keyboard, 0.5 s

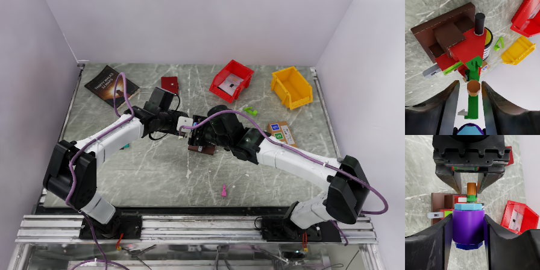R 13 757 485, -65 53 55, 17 -60 78, 40. L -30 808 533, 38 79 49, 19 -58 79, 32. Camera 953, 3 85 52, 100 -3 0

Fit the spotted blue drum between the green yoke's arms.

R> x40 L> w1 x4
